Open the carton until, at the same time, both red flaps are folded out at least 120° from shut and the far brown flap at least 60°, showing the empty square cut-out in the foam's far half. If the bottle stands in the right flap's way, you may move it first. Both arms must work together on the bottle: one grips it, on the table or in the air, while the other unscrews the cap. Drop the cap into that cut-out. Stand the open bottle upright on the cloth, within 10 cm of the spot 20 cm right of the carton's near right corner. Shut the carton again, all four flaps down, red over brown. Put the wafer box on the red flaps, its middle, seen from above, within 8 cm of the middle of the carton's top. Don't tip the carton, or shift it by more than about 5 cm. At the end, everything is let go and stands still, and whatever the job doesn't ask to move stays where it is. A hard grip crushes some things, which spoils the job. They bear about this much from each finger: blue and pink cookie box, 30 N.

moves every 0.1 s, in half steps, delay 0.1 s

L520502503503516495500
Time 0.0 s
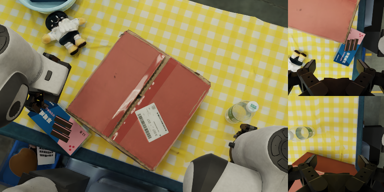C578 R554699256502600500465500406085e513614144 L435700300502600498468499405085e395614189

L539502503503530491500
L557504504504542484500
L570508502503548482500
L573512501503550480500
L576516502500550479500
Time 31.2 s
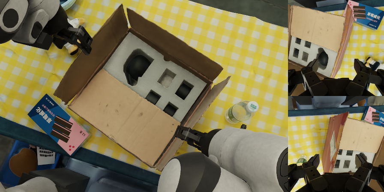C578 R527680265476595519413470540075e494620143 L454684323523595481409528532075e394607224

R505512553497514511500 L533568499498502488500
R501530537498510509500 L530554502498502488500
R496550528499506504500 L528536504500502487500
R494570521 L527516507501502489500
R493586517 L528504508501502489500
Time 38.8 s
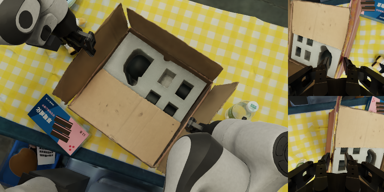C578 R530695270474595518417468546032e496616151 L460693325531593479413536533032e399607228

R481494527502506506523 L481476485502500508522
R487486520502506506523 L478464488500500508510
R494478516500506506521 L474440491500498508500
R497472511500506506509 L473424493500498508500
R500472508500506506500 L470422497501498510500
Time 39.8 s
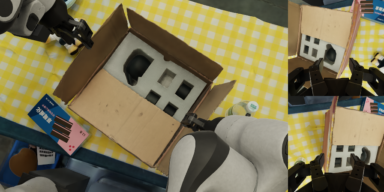C578 R529688272472594520418466546055e497616151 L458679325532593480413537534055e395607225

R502470501 L479506492499498511500
R501474502 L479506492499498511500
R501478502 L483502493498498509500
R501480502 L489500493
R502480501 L496498493
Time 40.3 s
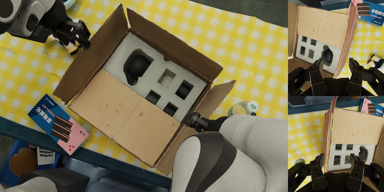C578 R530683271471594520418465546055e496616150 L456680325528594480412533532055e395607225

R501484502 L499498496
R501490504
R499494504
R499498504
hold
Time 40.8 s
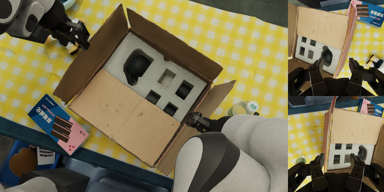C578 R530680271471594520418465546055e496616150 L456679324528594480411533532055e395607225

hold
R499498504
R499500502
hold
R497502503
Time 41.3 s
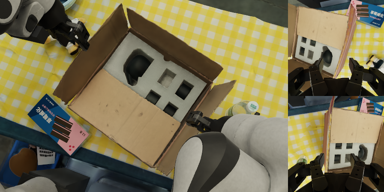C578 R530680271472594520419465548055e496616150 L456679324528594480411533532055e395607225

R497502503
R497502503
R497502503
R497502503
R526510496508494498530 L518498476505508503500
R553518490515490495530 L536498452508516506500
R579526485523486493528 L548496431511522507500
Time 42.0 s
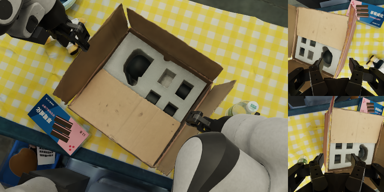C578 R531680271472594520419466548063e497616150 L456679323527594480412532534055e394607224

R596534480527484492516 L558494420513522509500
R601538476529484491500 L557496418515522508500
R599538475531484491500 L554498421515520508500
R596536473531484491500 L552500424515520508500
R596534473533484490500 L550500424515522508500
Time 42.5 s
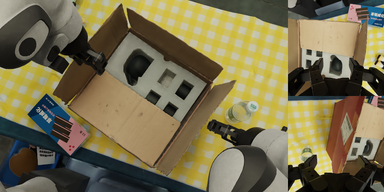C578 R547685269473591531414463536085e499616149 L467678308518597482417524549055e390608218

R594534474531484491500 L552500428515522508500
R594534474533486490500 L552500428515520508500
R593534476531486491500 L554500428515520508500
R592536481531486491500 L552500428515520508500
R592536485531484493500 L554502428515522508500
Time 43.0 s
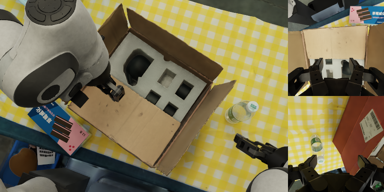C578 R564689263475586544410463521085e502615147 L477678293510599488424516563055e386609214

R593538489531484493500 L554502428516522510500
R589540492532486495500 L554502430515520508500
R580542497532486495500 L556502429515520508500
R569542500530486495500 L556500429513522509500
R559542503529486493500 L555500431513522509500
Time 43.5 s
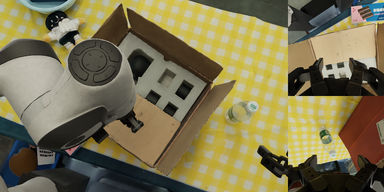C578 R580694259474579556407465506085e508613148 L487677278503600495434506575055e385610212

R556548506535484492500 L539502455511514507500
R557556508542480487500 L523502479506506505500
R551572510546480486500 L510504499
R545586510546480486500 L504504507
R533598511546480486500 L503504510
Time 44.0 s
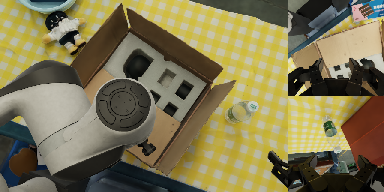C578 R588701259469565570406470486085e519611152 L492677270500600499441501580055e386610212

R522604512544480485500 L503504510
R513602515544478485500 L503504510
R508598514543478483500 L504504507
R511594516543478483500 L506504505
R518594518542480481500 L506504505
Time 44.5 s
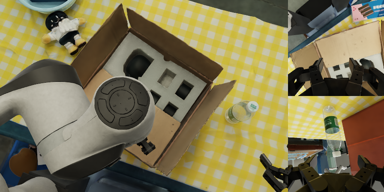C578 R587715261461543582408484465085e535608165 L492677271500600499440500580055e386610212

R521594521530486483500 L507504502
R521594523518490484500 L507502502
R520584523509494487500 L507498502
R518560518505498490500 L504496501
R514544519503502491500 L504494499
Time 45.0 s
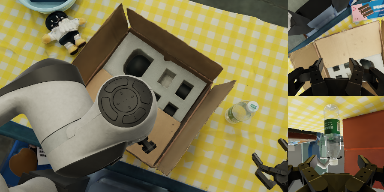C578 R587727264455531584411495454085e546611192 L492678271499600499440500580055e387609212

R513532517504504493500 L502494499
R511526516504504493500 L502496499
R508528514504504493500
R510530514504504493500
R508534514502504493500
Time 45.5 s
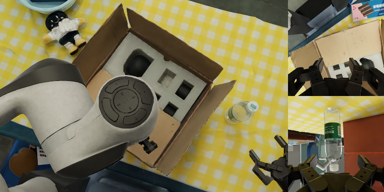C578 R586731266454531583412496453085e548613199 L493677271500600500440500580055e387609212

R510536514502504493500
R511534509502504493500
R512528507502504493500
R514524504502506493500
R516520504502506493500
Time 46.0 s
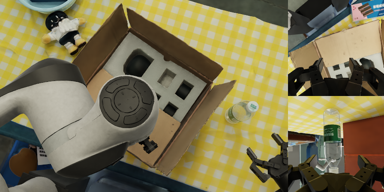C578 R585733268454531583412496453085e549614202 L493677271500600500440500580055e387609212

R516518504504506493500
R516518504504506493500
R511518501502504493500
R506514500
R504508499
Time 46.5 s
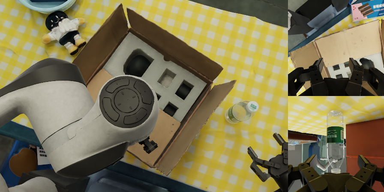C578 R587735268457531585411499455085e549615203 L493677271500600500440500580055e387609212

hold
R502496501
R501494502
R501494502
R500496500
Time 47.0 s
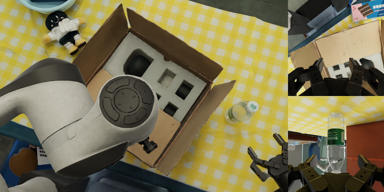C578 R587736268457531585411500455085e550615205 L492677271499600500440500580055e388609212

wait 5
R493506517 L530500502500504500500
R486514536 L560502505500508500500
R481522547 L579504508500512500500
R478534551 L602508511500514500500
R478544552 L612510512499516498500
R483548549493498498500 L610510513498516499500
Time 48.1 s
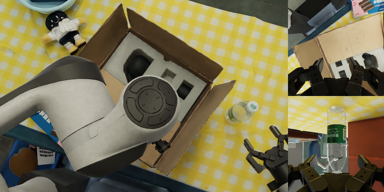C578 R584736275457528586410499456085e549616207 L501677272498600501443498582055e395608215

R483546549493498496500 L612508512498516499500
R483544549494498495500 L612504512497516497500
R484540544494498495500 L607502510496516495500
R485536540494498495500 L609500509496516495500
R486534538494498495500 L611500509496516495500
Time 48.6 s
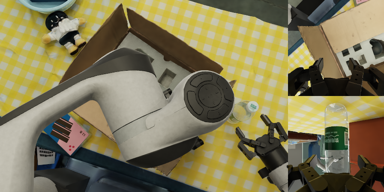C578 R580741285457528586410498455085e549619214 L519679274497600501450498587055e411606223

R489532534494498495500 L609500507496516495500
R490530530494498495500 L611500507496516495500
R492530528494500495500 L611500507497516497500
R495528525494500495500 L606498506497514497500
R496526520494500495500 L606498506497516497500
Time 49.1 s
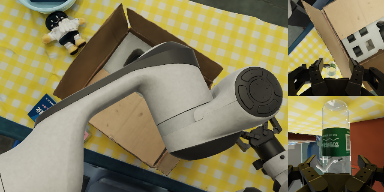C578 R577743291456528585411498455085e548621217 L536680276498600502458498591055e426609229

R496524516494498495500 L607498508495516497500
R500522513496498495500 L600496508496516499500
R501520510496500495500 L600504512496516499500
R504518505496500495500 L603514515498516499500
R503518503494500495500 L588514513498514499500
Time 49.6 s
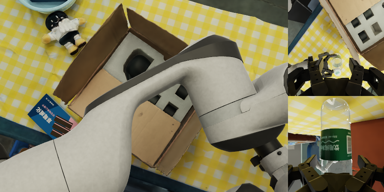C578 R576744293456528585411498455085e547622219 L553682278498600501465499594055e441615235

R503516503494500493500 L581530520499514498500
R503516503494500493500 L574540526499514498500
R501514504 L562538525499512498500
R501508502499498496460 L561546530501512498500
R502506499499500498460 L558548533501512498500
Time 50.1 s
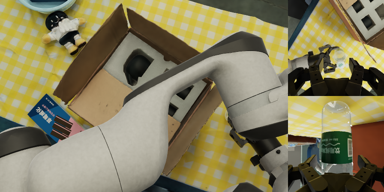C578 R576746294457531585411499455084e547622220 L565690282498600499472500596055e453623240

R503504497500500500460 L554544534501510496500
R503502497500500500460 L544528529503508495500
R503500497500500500460 L540522528503508495500
R503500497500500500460 L536514523505508494500
R503500497500500500460 L535512521505508494500
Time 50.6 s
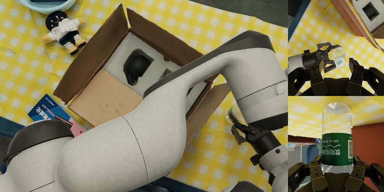C578 R576746294457531585411499455056e547622220 L571699286497600498475501597055e461631244

L533510519505508494500
L530510518505508494500
L529508519505506494500
L529506519505506494500
L526504517505506494500
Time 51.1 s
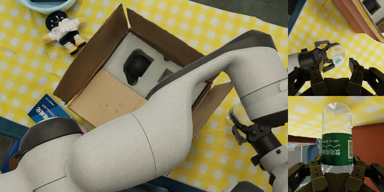C578 R577746294457531585411499455056e547622220 L574703288497600498477501597055e464634245

L526504517505506494500
L523500514505506494500
L520496511505506494500
L519492509505506494500
L517490507505506494500
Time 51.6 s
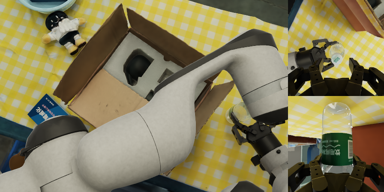C578 R577746294457531585411499455056e547622220 L576705289497600498478502597055e466637246

L515490508505504494500
L514490506505504494500
L512492505505504496500
L507494504
L503498503
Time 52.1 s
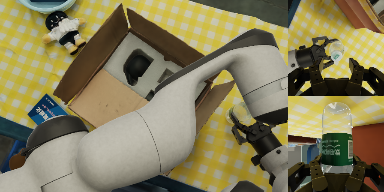C578 R577746294457531585411499455056e547622220 L578704290499600499479501598055e466637246

hold
hold
hold
hold
hold
